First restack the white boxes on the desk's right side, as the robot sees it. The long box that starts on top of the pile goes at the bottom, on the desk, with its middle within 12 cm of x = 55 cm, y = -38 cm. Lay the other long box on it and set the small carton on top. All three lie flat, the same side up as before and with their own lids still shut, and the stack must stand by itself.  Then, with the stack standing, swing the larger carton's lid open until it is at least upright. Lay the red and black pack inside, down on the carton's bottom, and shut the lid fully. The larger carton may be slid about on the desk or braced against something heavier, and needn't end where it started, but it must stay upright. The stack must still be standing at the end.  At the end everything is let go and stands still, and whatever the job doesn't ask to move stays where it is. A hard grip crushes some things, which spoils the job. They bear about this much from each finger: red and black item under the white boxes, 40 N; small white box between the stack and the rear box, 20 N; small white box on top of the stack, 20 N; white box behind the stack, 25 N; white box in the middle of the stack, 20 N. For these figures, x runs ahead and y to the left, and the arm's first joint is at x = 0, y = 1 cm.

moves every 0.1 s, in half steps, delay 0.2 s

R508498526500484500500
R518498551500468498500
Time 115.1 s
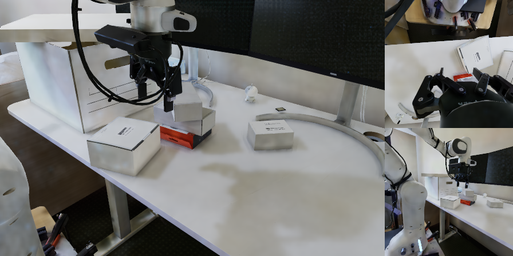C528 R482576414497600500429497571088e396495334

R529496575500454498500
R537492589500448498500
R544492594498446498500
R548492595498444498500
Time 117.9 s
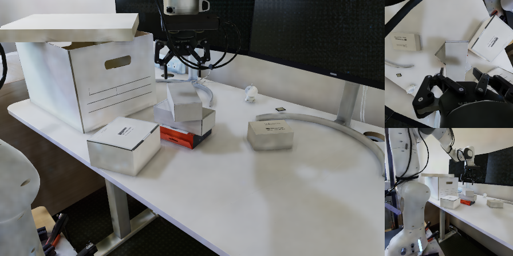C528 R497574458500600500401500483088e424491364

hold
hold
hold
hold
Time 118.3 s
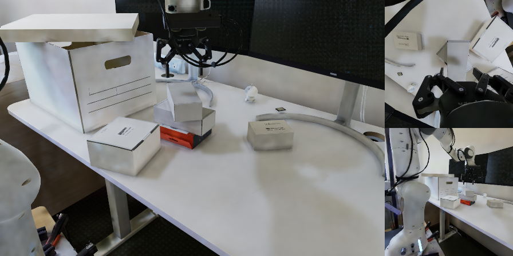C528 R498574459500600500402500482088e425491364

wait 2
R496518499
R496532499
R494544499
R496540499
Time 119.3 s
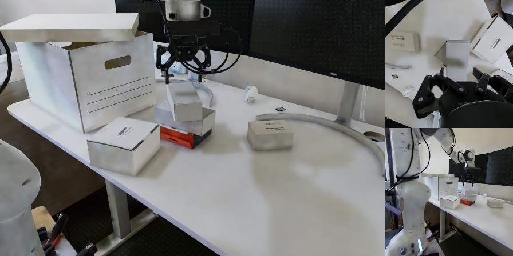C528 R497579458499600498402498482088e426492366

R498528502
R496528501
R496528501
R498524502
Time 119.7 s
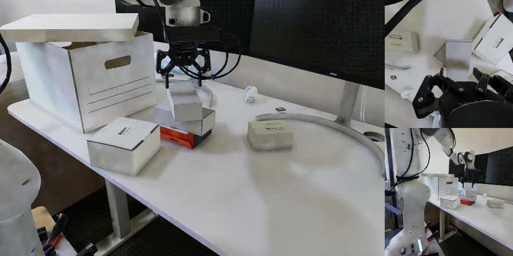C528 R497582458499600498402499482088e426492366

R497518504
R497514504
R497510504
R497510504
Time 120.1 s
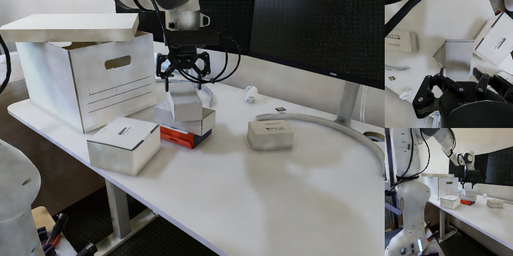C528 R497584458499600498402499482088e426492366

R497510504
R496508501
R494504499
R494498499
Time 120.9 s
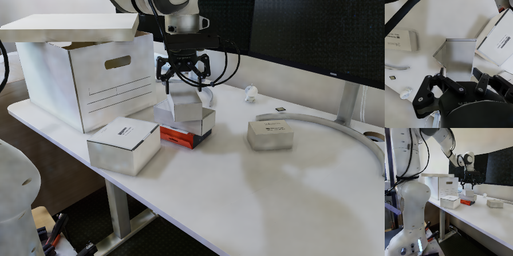C528 R497585459500600500402500482088e425492366

hold
hold
hold
hold
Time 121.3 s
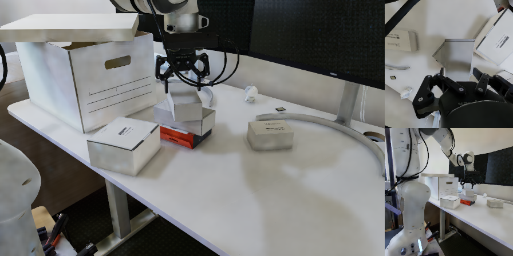C528 R496585458500600501402500482088e425491365

R502502502
R501504504498498500500
R501514504
R501522504
R502536502
R502546502
R504538503
R504524503
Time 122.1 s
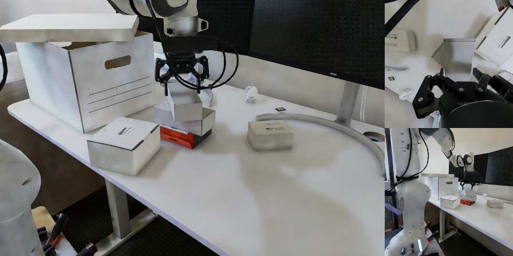C528 R496588458500600500402500482088e425491365

R503510505500498500489
R503504505500498500489
R503502505500498500491
R503502505
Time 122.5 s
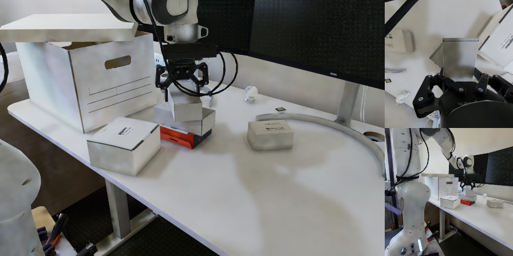C528 R496591458500600500402500482082e426492366

R503502505
R503502505
R503502505
R503502505
R503502505
R503502505
R504458503
R504412503
R502416498
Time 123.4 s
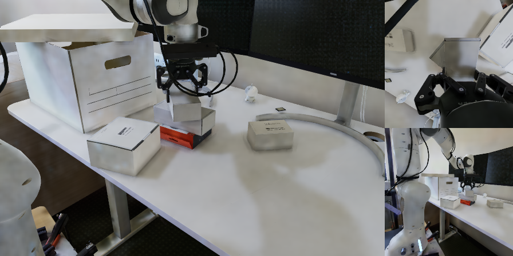C528 R496591459500600500402500482078e426492366

R497432491
R494460485
R491478480
R491484480
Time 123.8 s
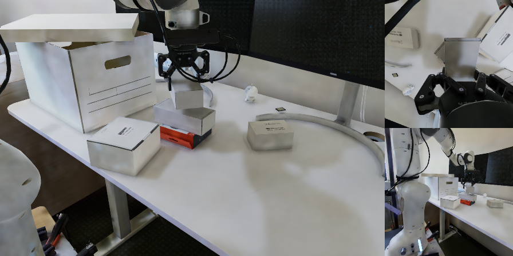C528 R497583461501600501402501482078e426492366

R493484481
R494484485
R496486487
R497492491
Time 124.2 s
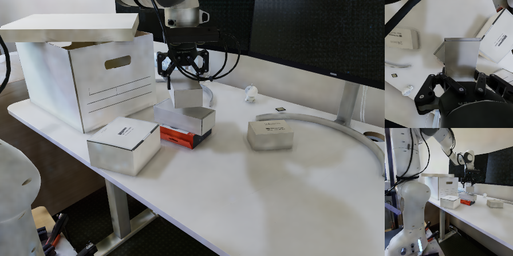C528 R497582460500600500402500482078e425492366

R499498496
hold
R500504500
R500506500
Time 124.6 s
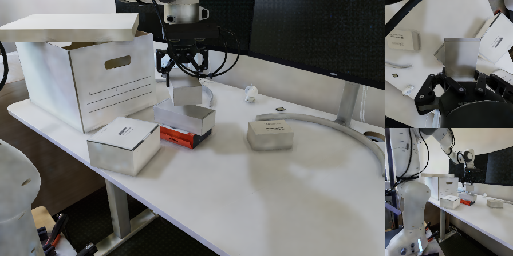C528 R496580459500600500402500482078e425491364

R500506500
R500506500
R500504500
R500504500
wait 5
R523502481500496500500
R544504463500492500500
R566506444500488500500
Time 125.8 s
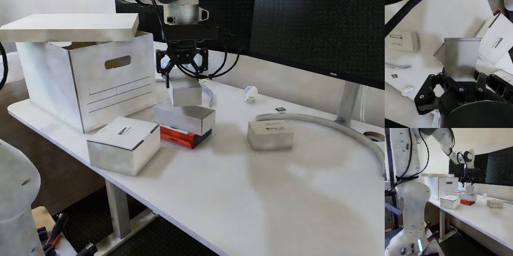C528 R496580458500600500402499481078e425491364

R559506449500490498500
R561506445500490498500
R561508445500488498500
R568508440502486498500
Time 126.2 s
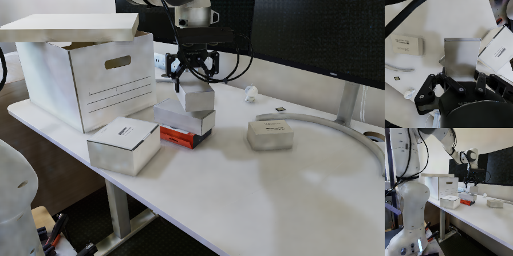C528 R504581451499600499403499477078e426491364

R558506451503490496500
R561506449501490496500
R561508449501488496500
R570508442500486498500
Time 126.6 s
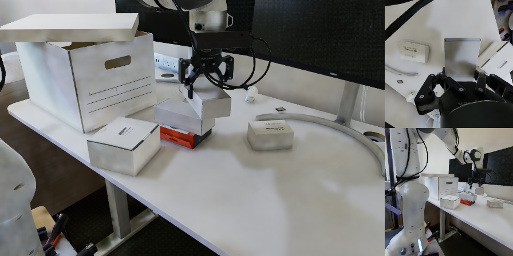C528 R513582442499600500404499471078e427491363

R560508451500488498500
R565508450501488496500
R569506450501488496500
R576506445501486496500
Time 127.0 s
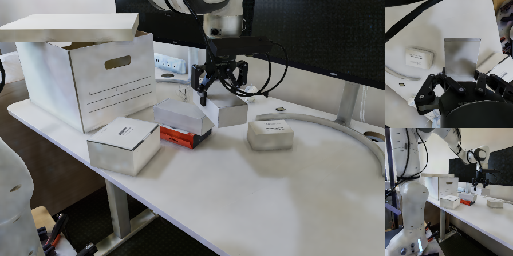C528 R521583433498600500406498466078e428491362

R566504456500488498500
R570506454498488498500
R572510455500488498500
R579514450500486498500
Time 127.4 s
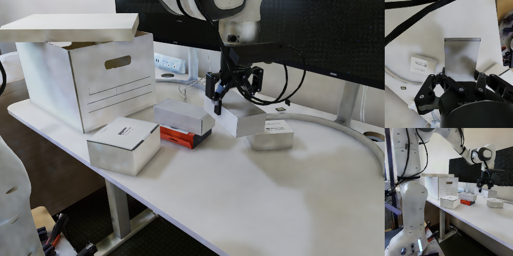C528 R529584425499600500408499460078e430492362

R569512460500490498500
R569516460500490498500
R571522463502488498500
R576528457502486498500
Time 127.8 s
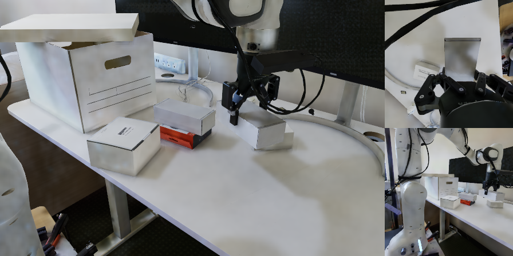C528 R537587416499600499411499454078e434493363

R566524464502490498500
R569526462500490498500
R571528461500488498500
R578530456502488498500
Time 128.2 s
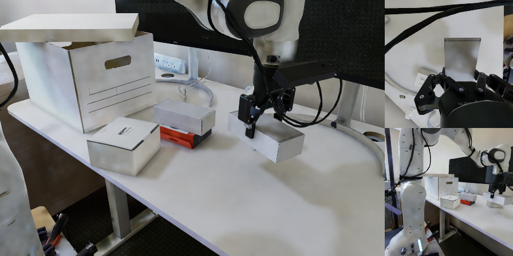C528 R545591408499600499414499449078e438494365

R568526464502490498500
R571528461502490498500
R573528459500488498500
R578532454500486498500
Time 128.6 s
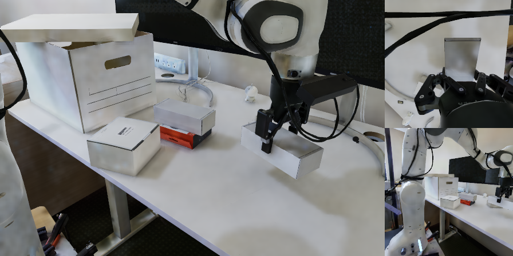C528 R553596401499600499417499444078e444496367

R569526462500490498500
R571528461501490496500
R571526463501488496500
R571524463501488496500
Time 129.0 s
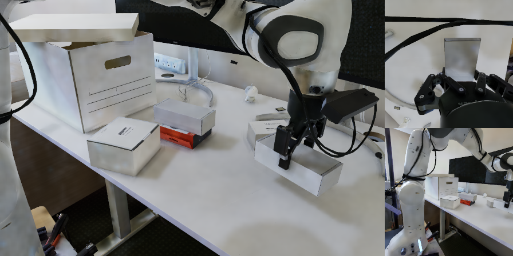C528 R561601393498600499421498439078e450499368

R566522466500490498500
R557516475500494498500
R545518485
R535518493500496498500
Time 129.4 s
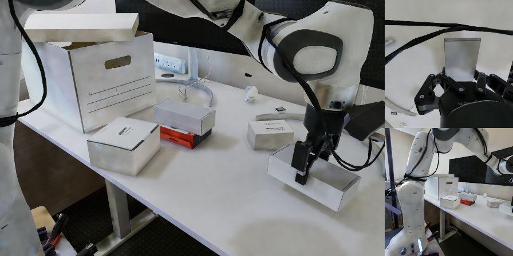C528 R568605387499600499424499435078e456502369

R531518499
R529516498
R527516498
R527514498503498496500
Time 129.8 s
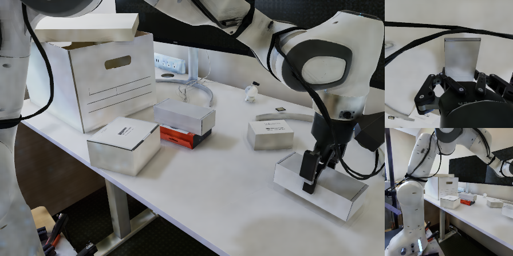C528 R571609384498600499425498434078e459504370

R525512498
R524512500
R522506501
R519502505
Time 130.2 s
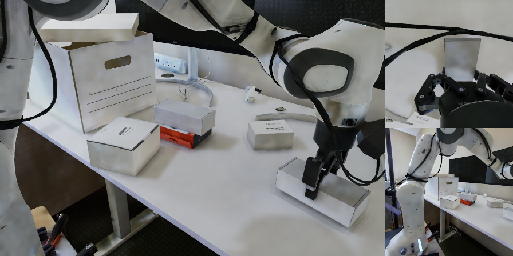C528 R573612383498600499426498433078e461505370

R519498507
R517496507
R517494507
R517496507
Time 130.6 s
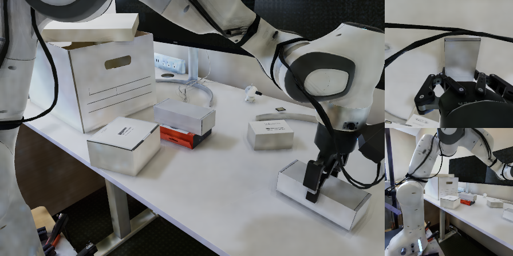C528 R573613383498600499426498433078e462506370

R515496504
R510498502
R506500501
hold
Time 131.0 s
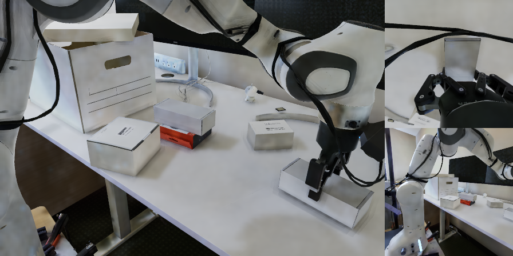C528 R575612384500600500426500433078e462506371

hold
hold
hold
hold
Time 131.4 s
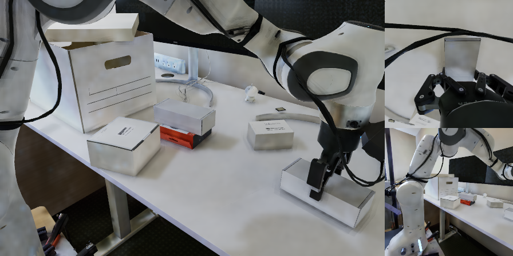C528 R575612384500600500426500433078e463507371

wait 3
R498504500
R498510500
R498516500
R498520500
R498518500
R496512499
R496508499500498500511
R496504499500498500511
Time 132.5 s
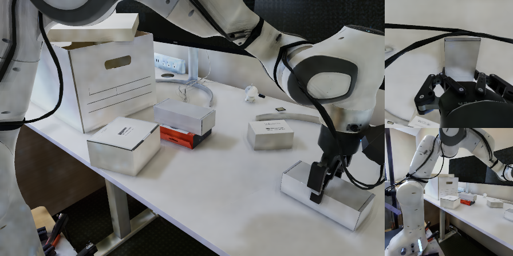C528 R576614384500600500426500433078e463507371

R496504499500500500509
R496504499
R496504499
R496504499
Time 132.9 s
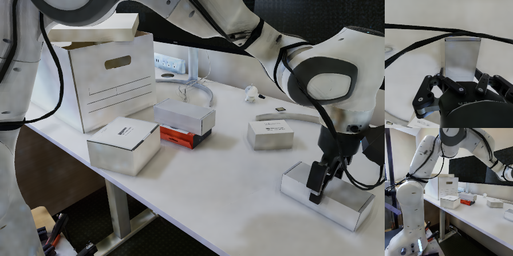C528 R576615384500600500426500433088e463507371

R496504501
R496502501
R496502501
hold
R498450502
R498400502
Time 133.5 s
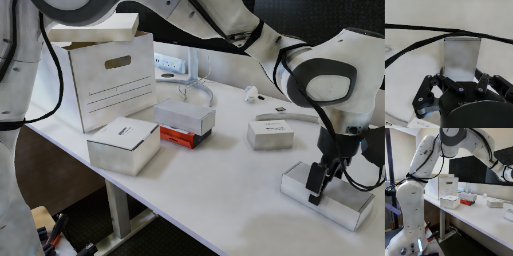C528 R575615383500600500426500433088e463507371

R476394521500498500500
R452404537498496502500
R434432546495496503500
R420460556495496505500
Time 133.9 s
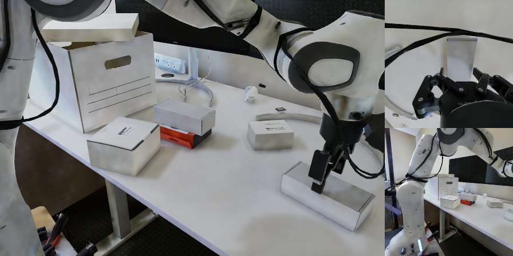C528 R576606385501600502427502432088e460505370

R412474557495496505500
R408480556495496505500
R428482535493500503500
R428478535494500501500
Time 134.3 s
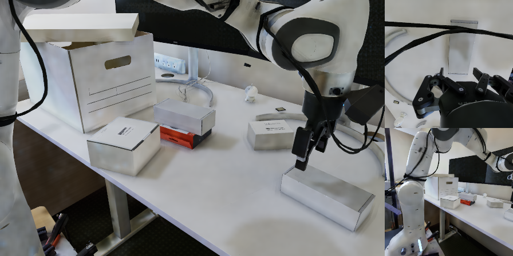C528 R567600395501600502430502429088e453501369

R427478539494498501500
R419476548
R435478536
R434478536496498499500
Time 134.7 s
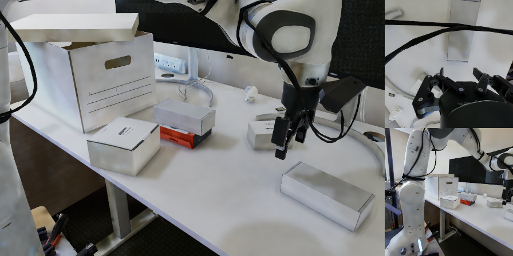C528 R558598403500600502432501427088e448498369

R431478538
R424478545496498499500
R438480533
R437478537494498499500
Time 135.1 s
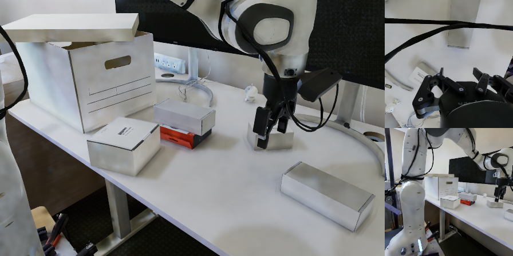C528 R549596411499600502434501425088e443496367

R435478538494498499500
R428478545494498499500
R440480533494498499500
R438480533494498499500
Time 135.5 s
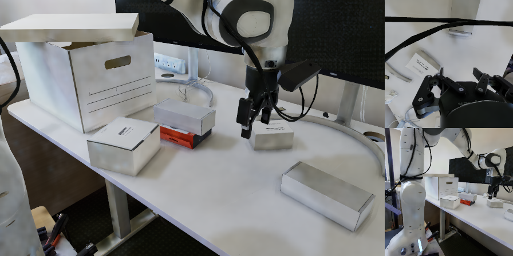C528 R541594419499600503436501423088e438494366

R434480534494498499500
R427480541494498499500
R441482529492500499500
R438484533492500499500
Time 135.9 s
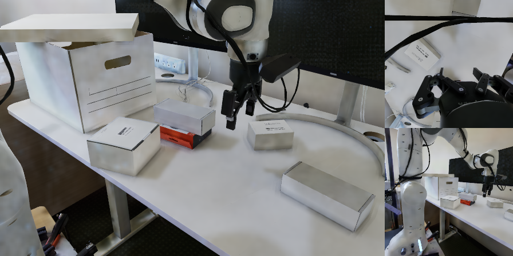C528 R533593428499600503438502421088e434493365

R436486534492500499500
R429486541492498499500
R441488529492500499500
R440488531492498499500
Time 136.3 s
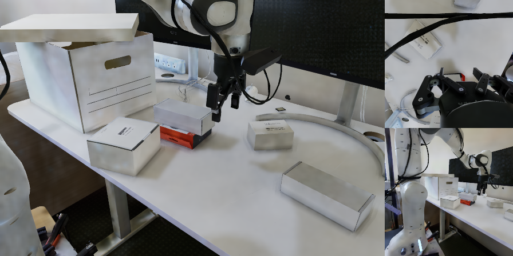C528 R524592436499600503440502420088e431492365

R438490533494498499500
R431490540494498499500
R445490530494500499500
R442490533494500499500
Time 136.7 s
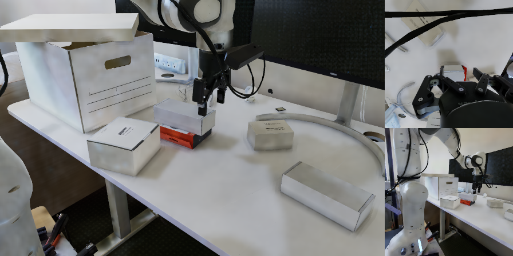C528 R515591444499600503443502418088e429492365

R442490533494500499500
R442490535494500499500
R444490532494500497500
R461490516494502497500
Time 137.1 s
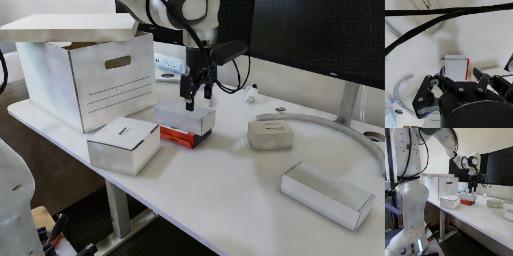C528 R507591451499600503445502417088e428492366

R472500508494502497500
R480508501494502497500
R484512501494502497500
R485514504494502497500
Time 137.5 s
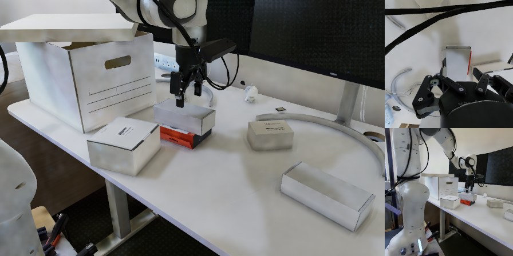C528 R501592456499600502446501416088e427492366

R489512506497502495500
R493512509497502495500
R493514509497504495500
R494514509497504495500
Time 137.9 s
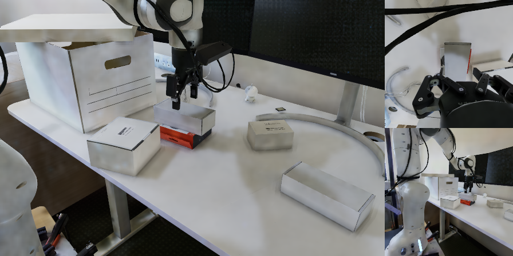C528 R498594457498600501447500415088e427492367

R494512509497504495500
R499508506497502495500
R501504504497502495500
R504502501497504495500
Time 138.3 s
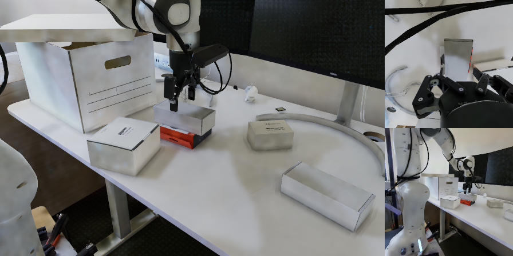C528 R496596458498600502447500415088e427492367

R504500501497504495500
R504500501497504495500
R504500501
hold
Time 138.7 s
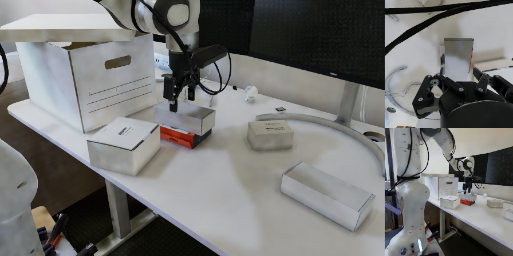C528 R496596458499600501447500415088e427492367

hold
hold
hold
hold
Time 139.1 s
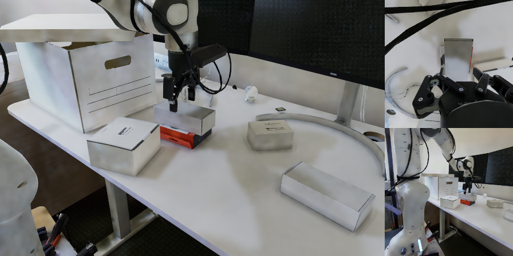C528 R496596458500600500446500416088e427492368

R502506502
R503512505
R503520505
R501526504
R500536500
R498544498
